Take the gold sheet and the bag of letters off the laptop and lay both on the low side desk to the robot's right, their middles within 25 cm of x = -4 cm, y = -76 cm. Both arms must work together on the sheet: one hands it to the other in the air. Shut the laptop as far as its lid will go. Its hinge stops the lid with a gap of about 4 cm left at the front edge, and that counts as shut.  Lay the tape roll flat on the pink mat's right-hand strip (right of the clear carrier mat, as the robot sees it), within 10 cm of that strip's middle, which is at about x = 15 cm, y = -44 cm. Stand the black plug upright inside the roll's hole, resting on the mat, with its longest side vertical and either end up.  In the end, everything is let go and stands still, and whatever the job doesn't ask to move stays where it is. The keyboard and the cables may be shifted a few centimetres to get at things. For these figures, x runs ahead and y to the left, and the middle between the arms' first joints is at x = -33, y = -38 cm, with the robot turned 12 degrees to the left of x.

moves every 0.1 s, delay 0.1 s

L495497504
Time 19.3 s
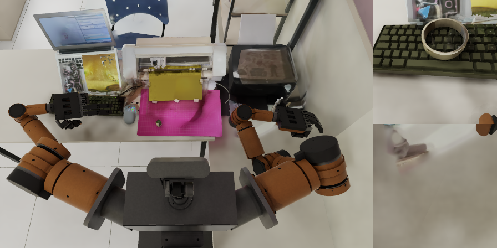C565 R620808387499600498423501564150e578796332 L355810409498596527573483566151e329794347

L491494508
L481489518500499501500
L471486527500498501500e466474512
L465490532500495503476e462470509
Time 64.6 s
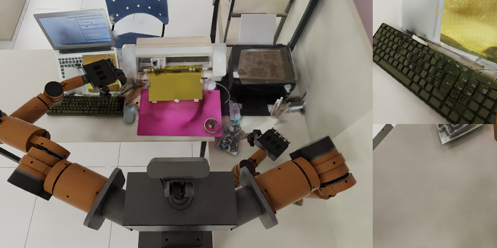C565 R585827373466594504406467492086e607806302 L387800443481598496529510595088e298746358

R501472501e484498494
R501485500
R500493500
R499498500
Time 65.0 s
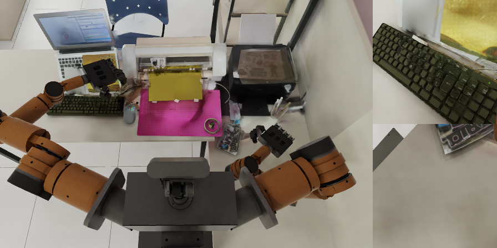C565 R586818373466594504406466492086e603806302 L387800443481598496529510595088e298747358

hold
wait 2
L500504503
L499507507
L499509510
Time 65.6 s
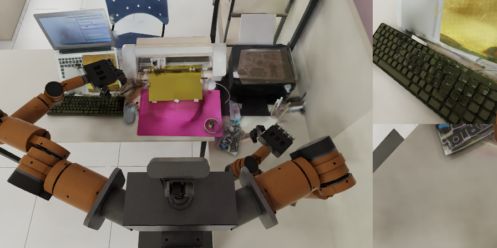C565 R586818373466594504406466493086e602806302 L387802445481598496529510595088e299749358

L499511511
L498509509
L495506506
L490503503
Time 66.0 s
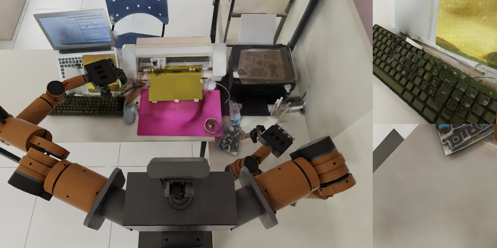C565 R586818373466594504406466493085e602806302 L385806448481598496529510595088e301753358

L485502500
L478502498
L474502498
L472502498
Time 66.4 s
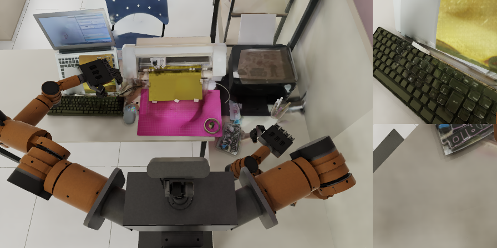C565 R586818373466594504406466493085e602806302 L377806448481598496529509595088e299754355

L472502497e493510488
L472503497e496515487
L471503499
L472502498
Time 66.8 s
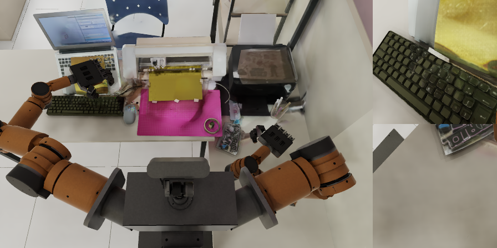C565 R586818373466594504406466493085e602806302 L365806447481598496529509595088e297757350

L472501498
L472501498e501515491
L472502498e503517492
L472500499
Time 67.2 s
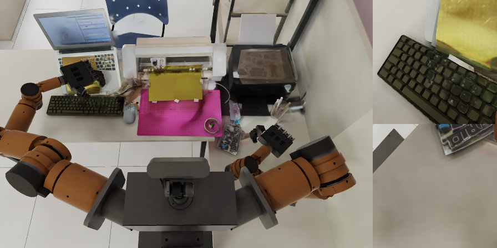C565 R586818373466594504406466493085e602806302 L353807446481598496529510595088e295760347

L473501498
L474501498
L475501499e503508498
L482501499e505509500
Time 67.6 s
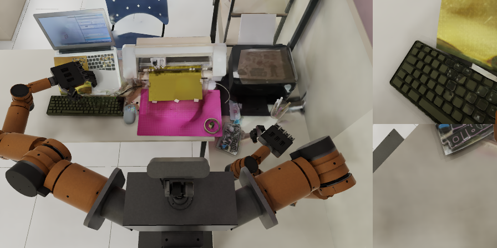C565 R586818373466594504406466493085e602806302 L341808445481598495529510595088e295762345

L489499501
L494500500
hold
hold
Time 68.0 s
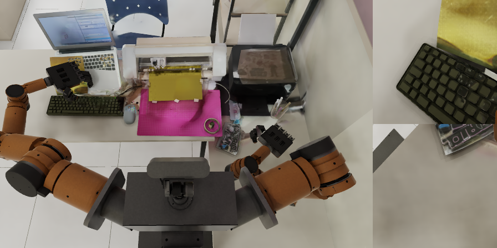C565 R586818373466594504406466493085e602806302 L338807445481598496529510595088e296764345

hold
L501496497
L502492493
L501486488500499500500
L500481485500498498500
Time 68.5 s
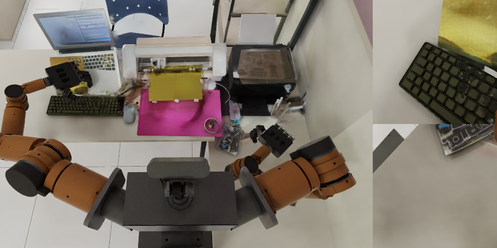C565 R586818373466594504406466493085e602806302 L339803442482598495528510596088e295764343

L491484493498493493500
L483488501497489489500
L478491507496486485493
L475493511495484483493e509517496
